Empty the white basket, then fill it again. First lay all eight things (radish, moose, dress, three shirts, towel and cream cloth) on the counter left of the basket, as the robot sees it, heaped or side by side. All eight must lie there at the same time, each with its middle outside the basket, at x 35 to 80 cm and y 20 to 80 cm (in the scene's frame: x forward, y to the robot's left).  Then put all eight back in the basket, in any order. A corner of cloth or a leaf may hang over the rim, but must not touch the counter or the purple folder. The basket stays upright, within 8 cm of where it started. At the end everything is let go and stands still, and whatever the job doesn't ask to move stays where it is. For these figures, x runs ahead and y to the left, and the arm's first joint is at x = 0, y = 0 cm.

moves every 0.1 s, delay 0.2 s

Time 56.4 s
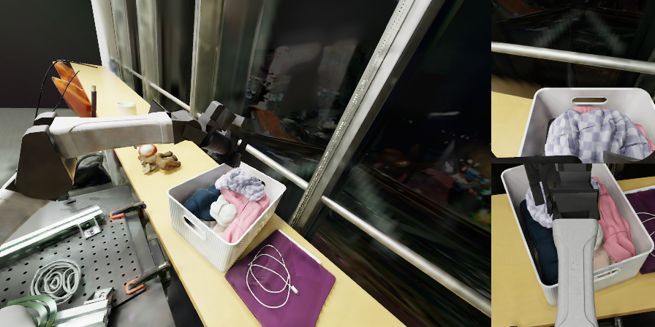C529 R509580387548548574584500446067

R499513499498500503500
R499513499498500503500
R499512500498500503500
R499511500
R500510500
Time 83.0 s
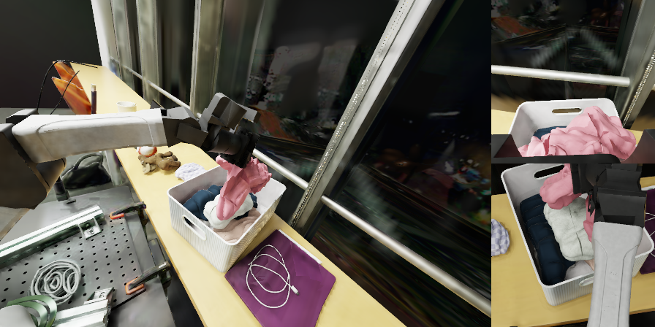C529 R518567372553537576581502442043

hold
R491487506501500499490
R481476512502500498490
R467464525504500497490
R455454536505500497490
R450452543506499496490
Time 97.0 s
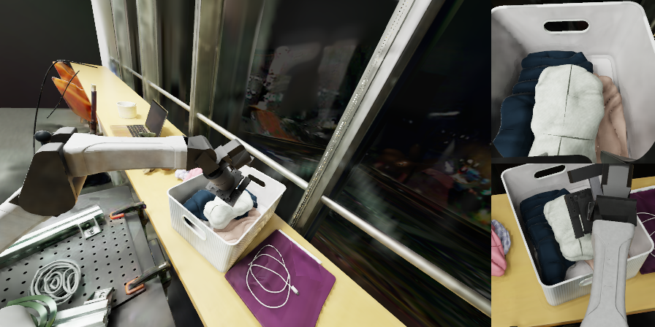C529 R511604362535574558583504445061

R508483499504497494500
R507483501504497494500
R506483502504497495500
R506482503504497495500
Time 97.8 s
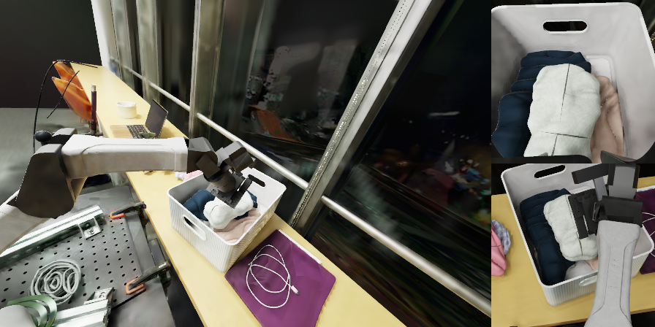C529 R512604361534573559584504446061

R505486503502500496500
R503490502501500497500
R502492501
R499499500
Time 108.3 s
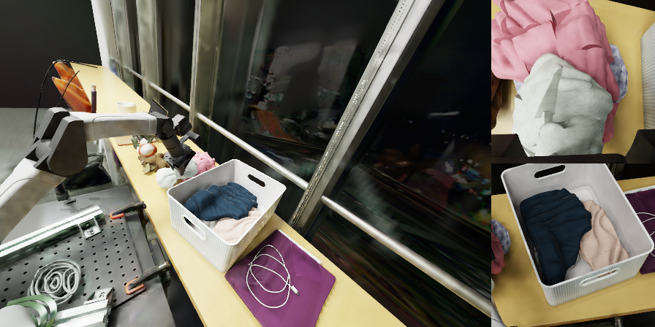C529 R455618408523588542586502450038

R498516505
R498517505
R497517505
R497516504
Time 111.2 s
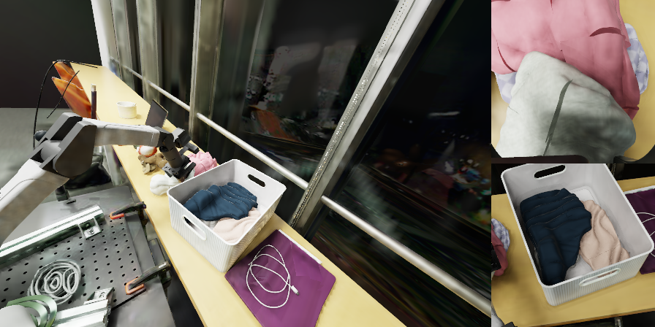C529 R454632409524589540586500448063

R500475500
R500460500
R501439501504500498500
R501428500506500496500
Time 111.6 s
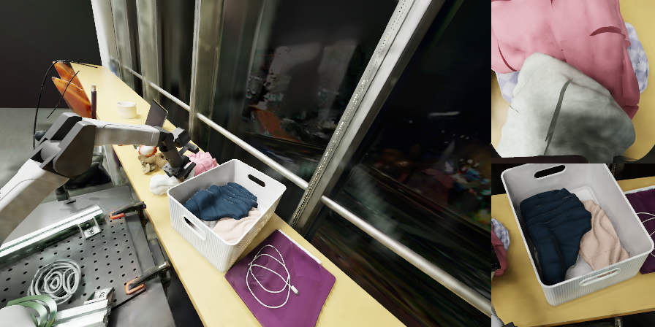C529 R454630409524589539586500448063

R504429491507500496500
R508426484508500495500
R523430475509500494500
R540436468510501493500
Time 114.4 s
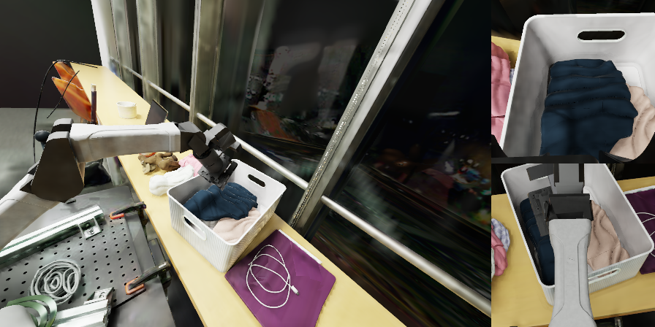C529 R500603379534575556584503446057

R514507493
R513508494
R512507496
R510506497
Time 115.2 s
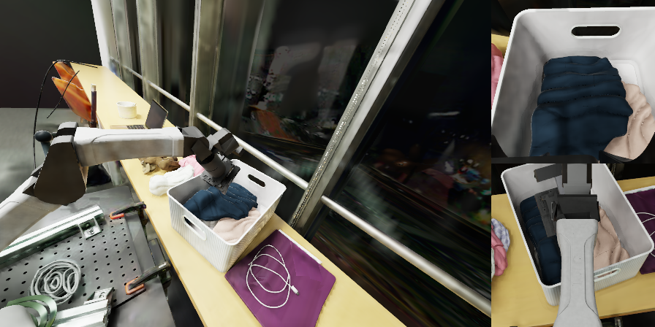C529 R502605377534576556584503446057

R506502498
R503500499
hold
hold
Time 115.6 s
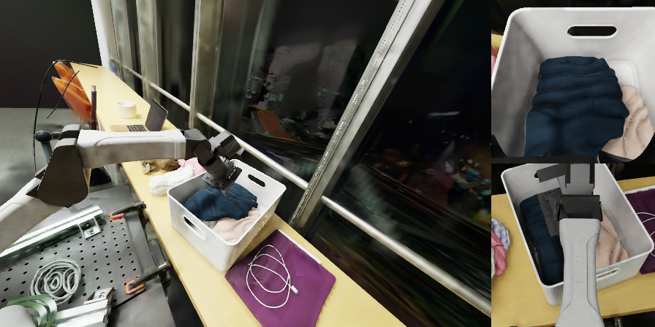C529 R504606376534575556584502446057

hold
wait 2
R503512505
R507523509
R511535514501500500500
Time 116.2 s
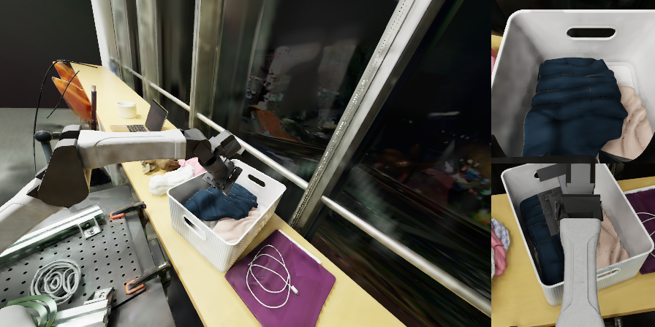C529 R505606376535575556584501446057

R512542516
R509538516
R507534514
R505528513
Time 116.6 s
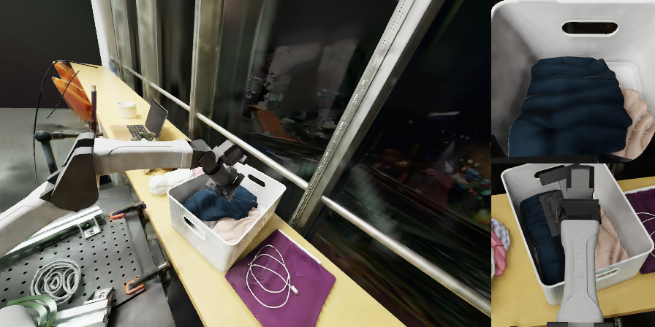C529 R509615379535575557584501446057

R505523513
R504521514502501499500
R504521516
R503516514
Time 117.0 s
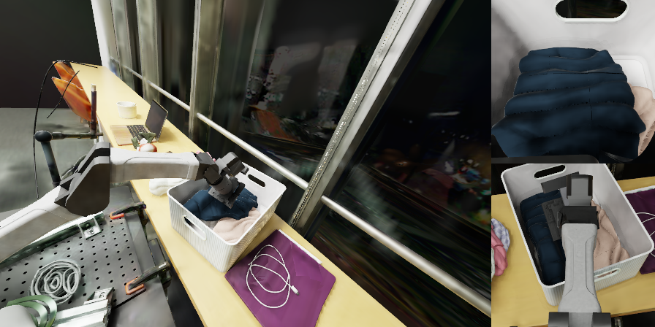C529 R511625380534575556584502446057

R501515510
R499512506500501500460
R498510503499501500460
R499510502499501500460
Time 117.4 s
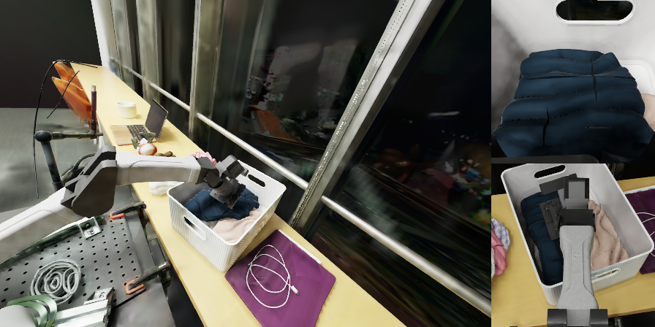C529 R513628384536573558584501447052

R499510502499501500460
R499510502499501500460
R499509501499501500460
R497495500
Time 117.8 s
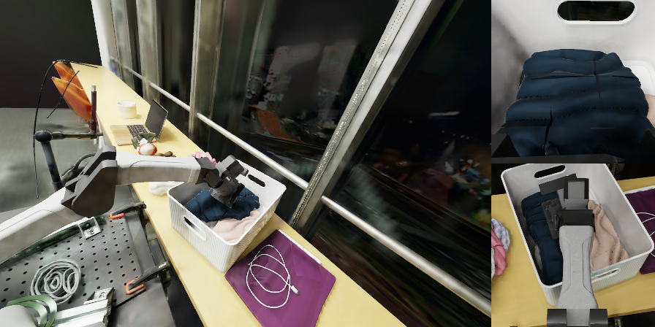C529 R512628384536573558585502447045

R495481499501501499490
R492461497502500498490
R490441495504500497490
R489428494505500496490
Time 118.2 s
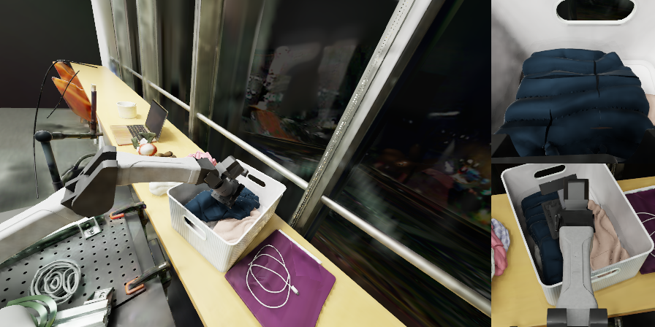C529 R513628384536573559584502446045

R489419493507500495490
R491431494506500496490
R491448496505500498490
R491465497503500500490
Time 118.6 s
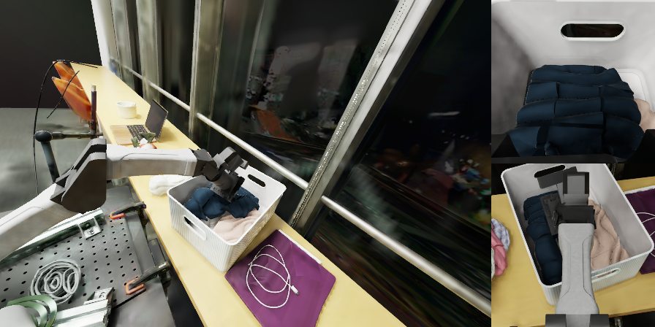C529 R512618384538570560584500446045

R491472497
R492471497
R493470497503499500490
R495471499503499499490
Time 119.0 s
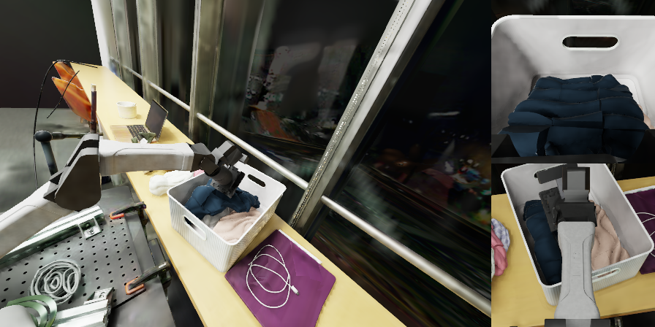C529 R511614383539569560584500445045

R496473500504499498490
R497478502503499498490
R499488501
hold
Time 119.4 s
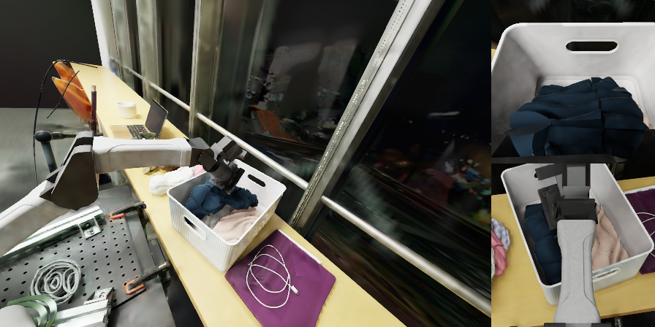C529 R509608383539568562584501446045

R501509500
R500511500
R500510500
R501510500
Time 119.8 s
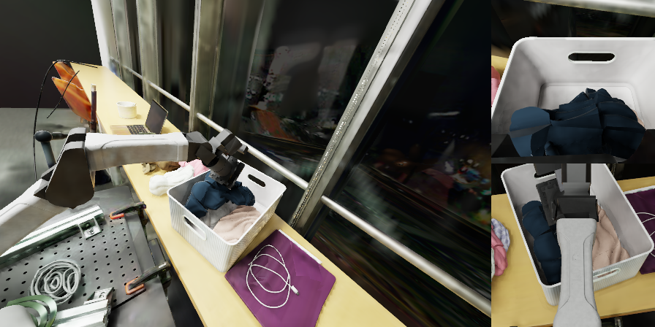C529 R509604383539567563584501446045

R501510500
R501510500
R501509500
R501509500
R501509500
R501507500
R500503500
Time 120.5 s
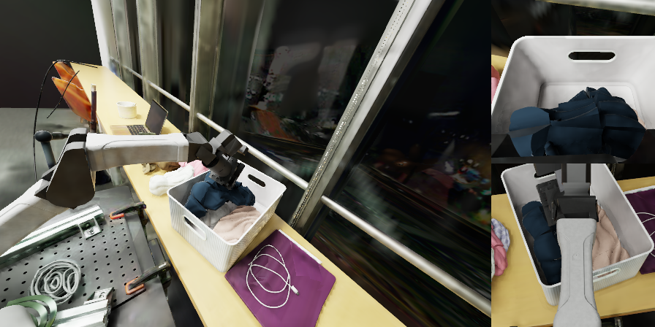C529 R509605383539567563584501446045

hold
hold
hold
R499483498503500498490
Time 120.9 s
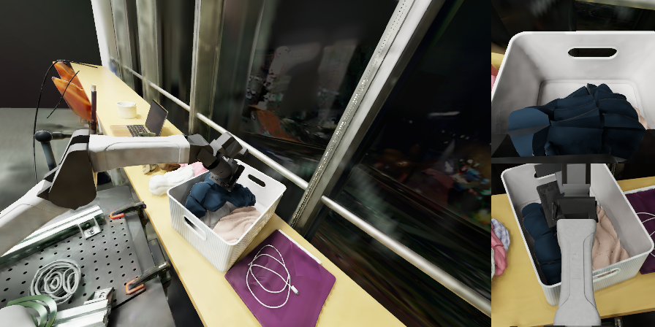C529 R509607383538568563584502446045

R498468497505500496490
R495445496509500494490
R494421494513500491490
R495424496513500491490
R494413496515500489490
R493411495517500489490
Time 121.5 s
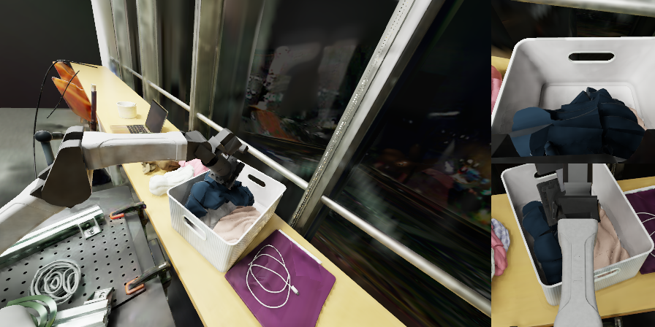C529 R508600383540565565584502446045

R491408497519500488490
R494424497516500489490
R492419499517500488490
R483424513516499488490
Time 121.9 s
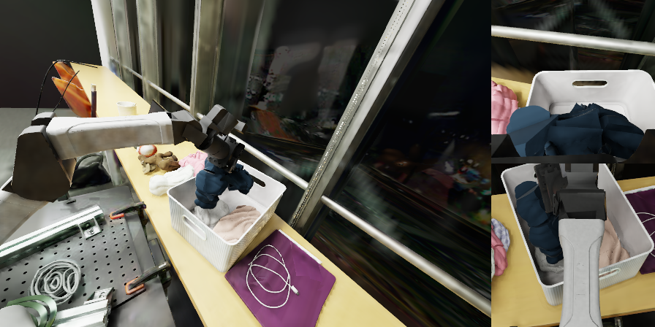C529 R506581382544554572584503446045

R474426526516499489490
R470437535514498490490
R466446541512498490490
R467452540511499490490
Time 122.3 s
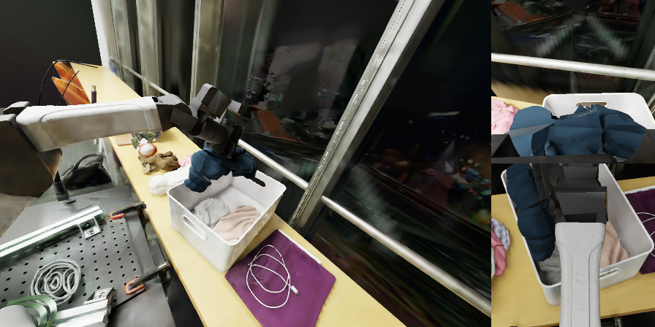C529 R503568385547544577584503446045

R479457523509501491490
R484460519509503491490
R483464521509503492490
R481466526509503492490
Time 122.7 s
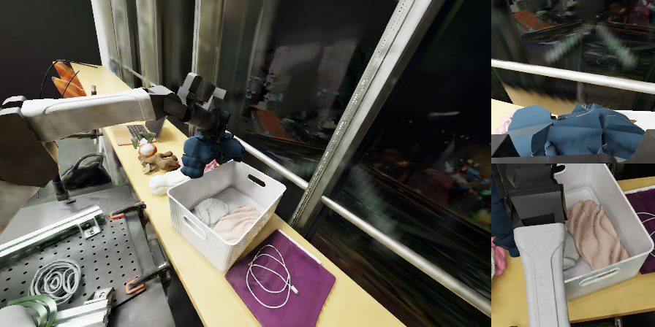C529 R492564401543539582588503452045

R484468520508503493490
R480471525508502493490
R481475527509502493490
R481477531509502493490
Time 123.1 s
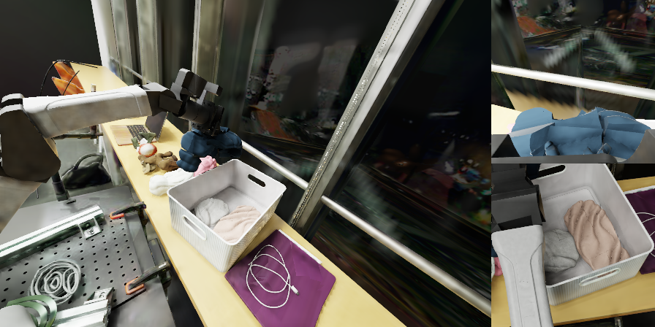C529 R486562408544536582588502452045

R488480524508502494490
R488488524506502496490
R490497527505502497490
R488504532505502497490
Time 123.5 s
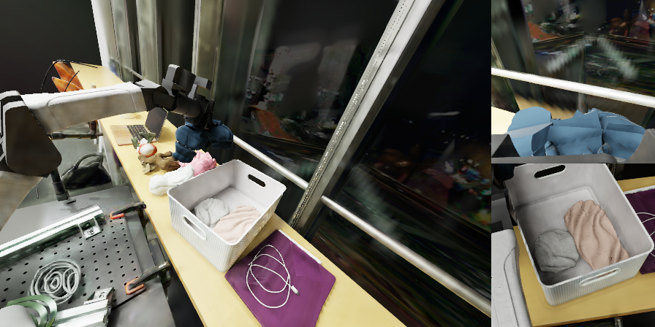C529 R478560418543531585589501454045

R489513531503503498490
R486516530502503498490
R489515525501503499490
R494522520500503500490
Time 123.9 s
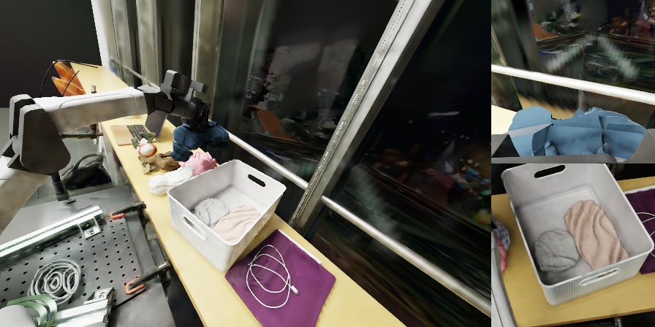C529 R473566426543532584589501454045

R498528516498504501490
R499526514498504500490
R500529512497504501490
R500533512497503501490
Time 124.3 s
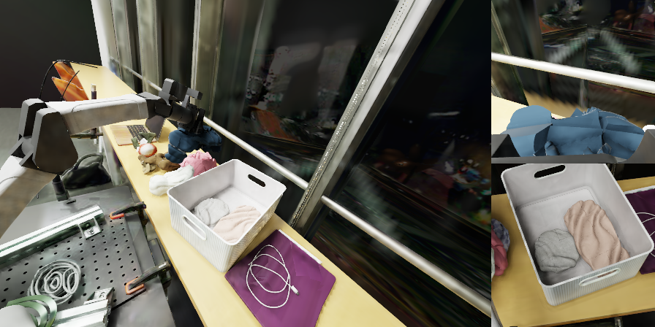C529 R467576433541537583589501455045

R498532512497503501490
R495534513497502501490
R495533514497502501490
R496530512498502501490
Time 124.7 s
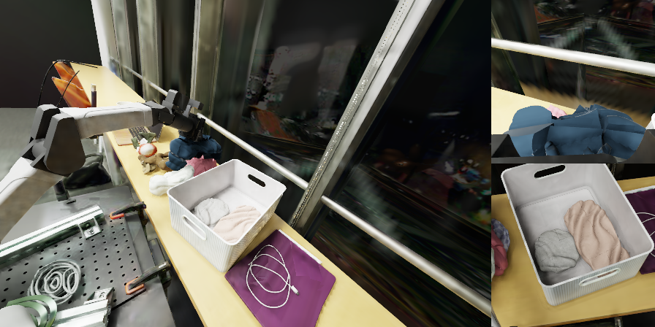C529 R467587435542544580589500454045

R499524510
R500522507499502501490
R501520506498502501490
R501521505498502501490
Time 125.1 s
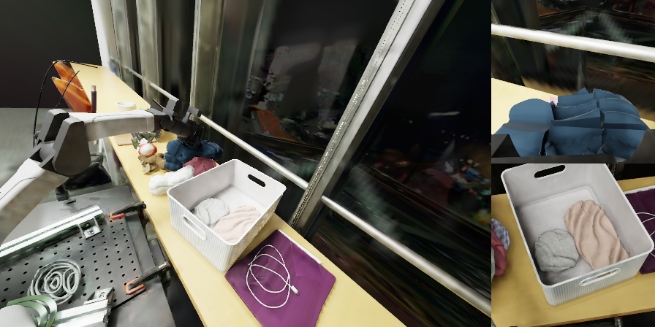C529 R465595438540547579589501454045

R500521505498502501490
R500517504498502500490
R500513503
R501513503
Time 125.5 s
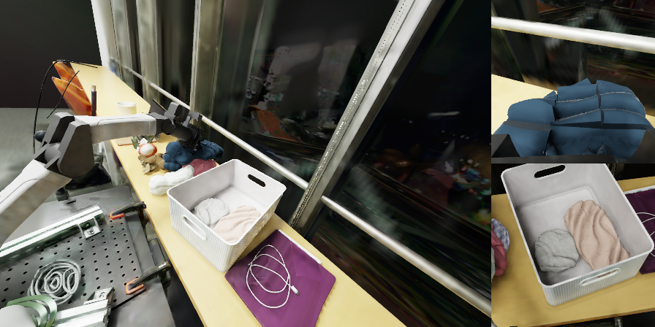C529 R464600440540549578589501454045

R501515504499502500490
R501516503498503500490
R501516501498503500490
R502512501498502500490
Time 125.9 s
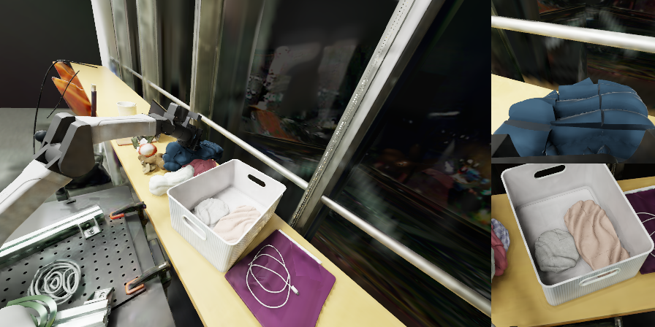C529 R464601441540548578589501454045

R503507500
R503506500
R503506500
R503504500
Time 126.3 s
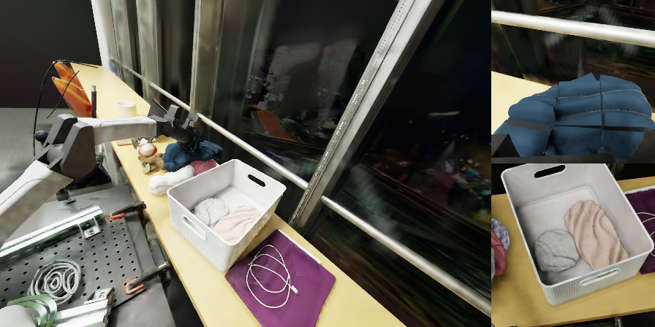C529 R463603441540550577589501454045

R503502500
R502500499
R501498499
hold
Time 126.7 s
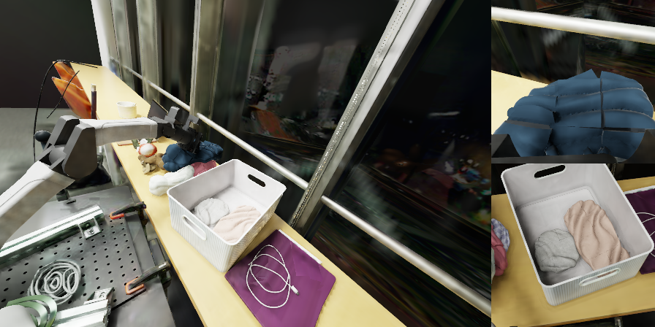C529 R464605441541550576588500453045

hold
hold
hold
hold
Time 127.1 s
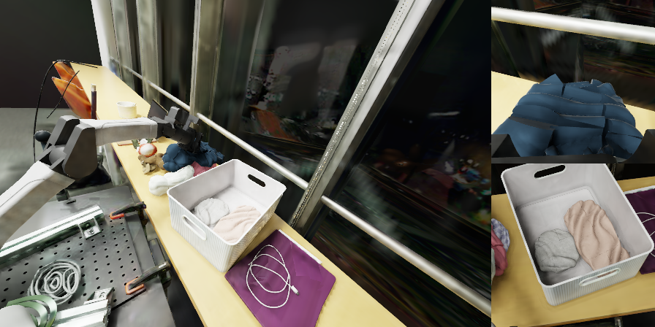C529 R464605441541550576588500452045

hold
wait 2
R499507500
R499515500
R499514500500500500515
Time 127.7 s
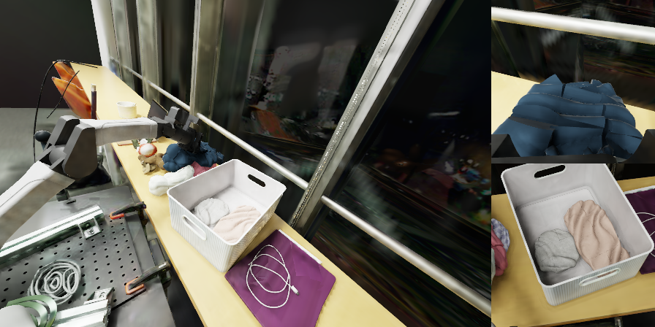C529 R464605441541550576588500452045

R499506500501500500515
R500494502503500499515
R500492502
R499494500
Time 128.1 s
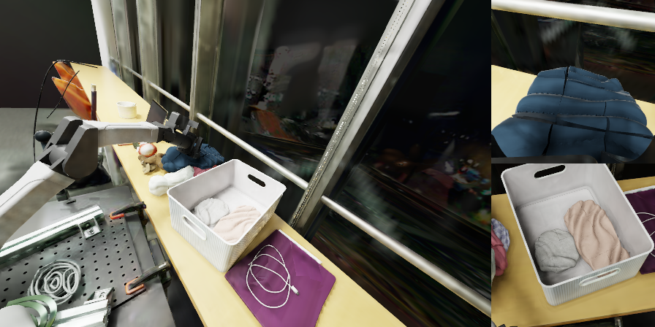C529 R464610440541552575588500452059

R499494499
R499493499
R499490500
R500472501503500499500
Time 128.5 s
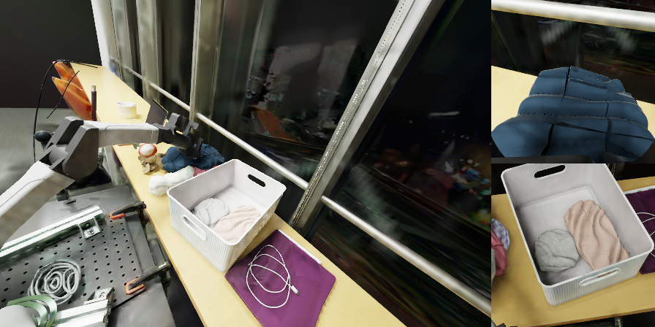C529 R464612441541551575588500452059

R500459501504500498500
R500441501508500496500
R499429499511500494500
R502427490510500494500
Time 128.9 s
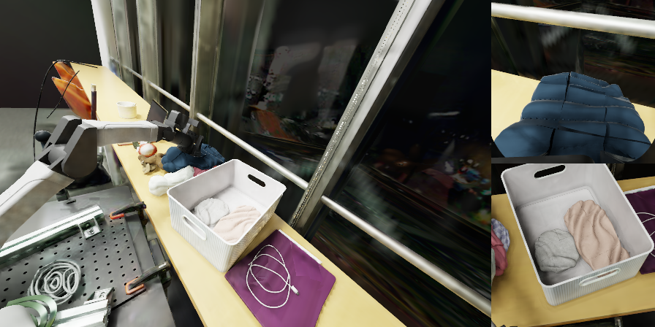C529 R464606441542549577588500452059

R507428485509500495500
R514454474502500498500
R520479465495500502500
R527502456489501505500
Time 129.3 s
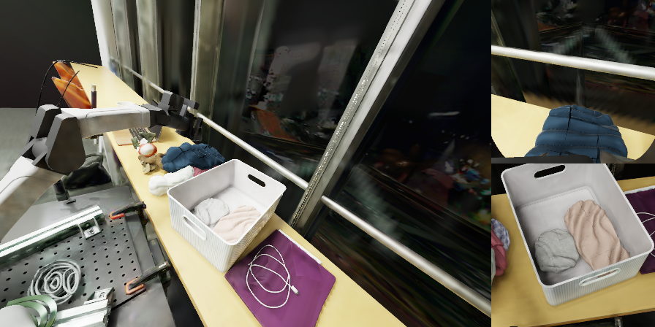C529 R464583440544536582588501452059

R529516453486501506500
R525519453485500507500
R519517454486498507500
R515515455486497507500
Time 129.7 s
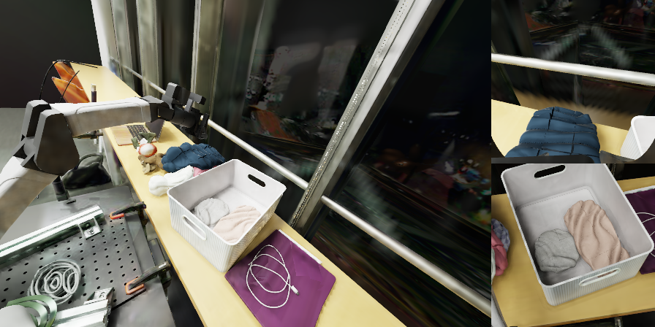C529 R473578429546540579586502449059

R515514455487497506500
R516514454487497506500
R517515454488498506500
R516515454489498506500
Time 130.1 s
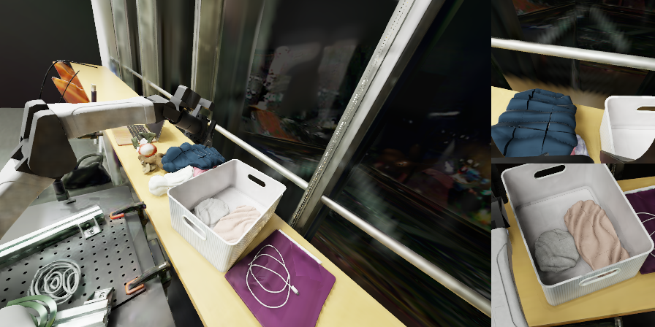C529 R480581416545550574585501448059

R516515455489498506500
R515516455490497506500
R515520455489497507500
R515521456490497507500
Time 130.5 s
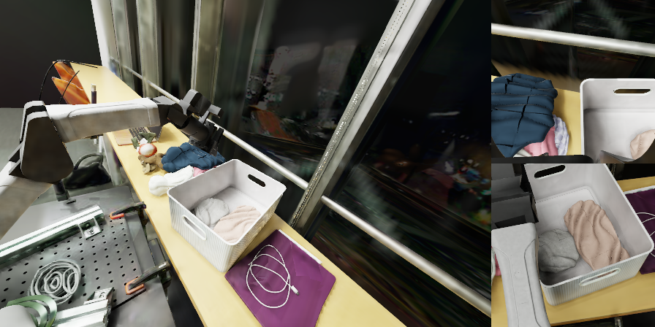C529 R487583403543558569584501446059

R514522456490497507500
R515522458491497506500
R514524459491497506500
R515526459491497506500
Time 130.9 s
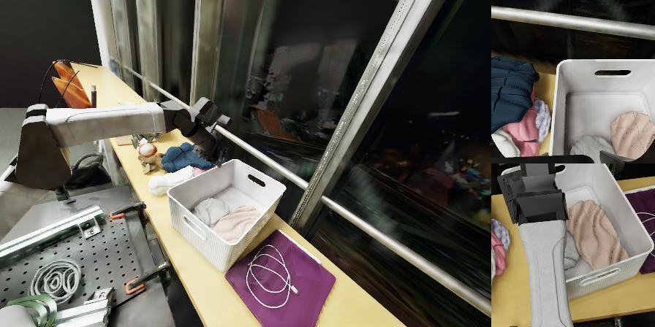C529 R494587389541565564584501445059

R515529458491497507500
R515532458491497507500
R515535459491497508500
R515537462492497508500
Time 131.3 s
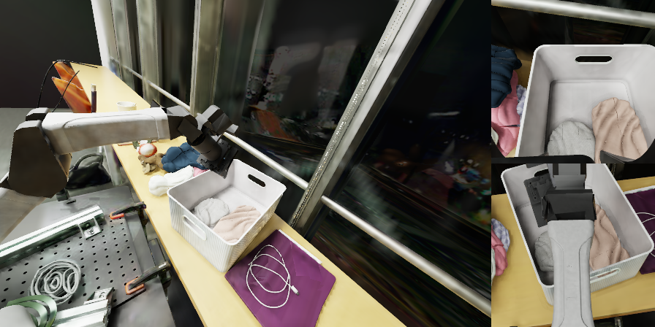C529 R500589377541569560583500444059

R512538468493497508500
R510538474494497508500
R505533484495496507500
R503533487495496507500
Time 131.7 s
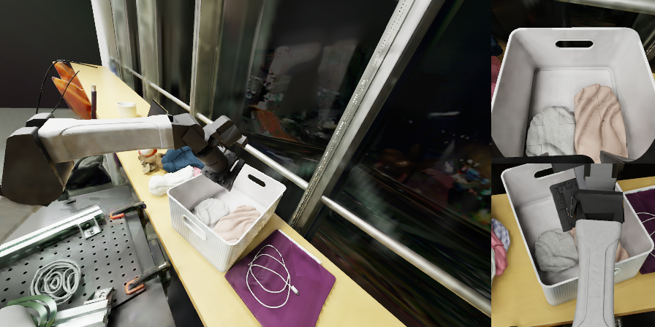C529 R506592365540572557582499443059

R503533488495497507500
R504532486496497507500
R504532485496498507500
R504531485496498507500
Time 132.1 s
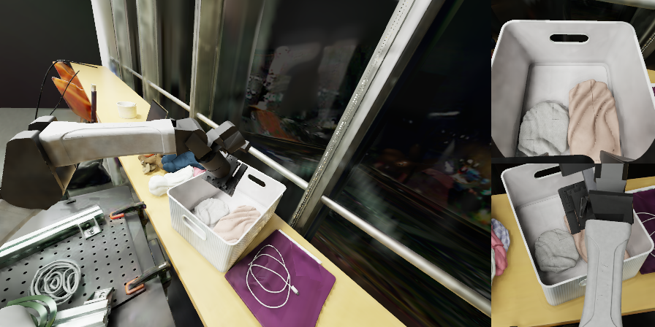C529 R508594362539573556583498445059

R503532487496498508500
R502533489496498508500
R502533489496498508500
R502529491497498507500
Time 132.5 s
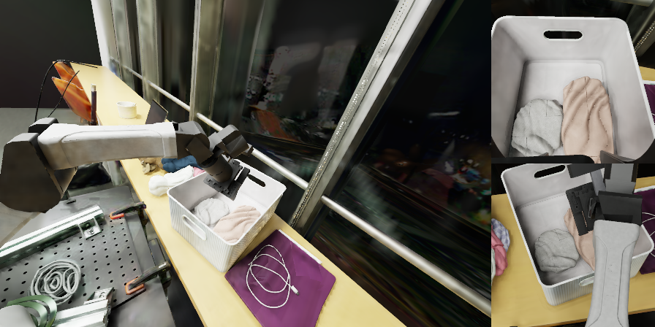C529 R510595358539573556583498444059

R501525493497498506500
R500524495497498506500
R499524496497498506500
R499524497497498506500
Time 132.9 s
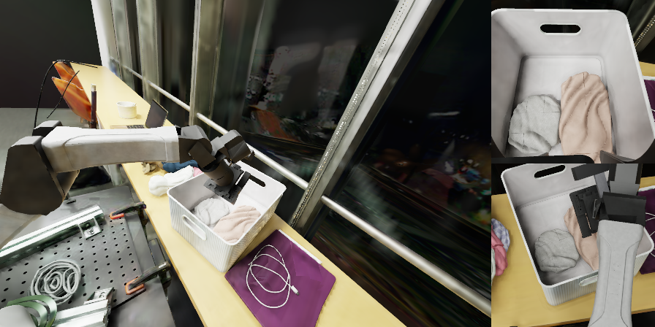C529 R510597357538574555583498444059

R499523497498498506500
R499520497498499505500
R499512497499499503500
R500502498
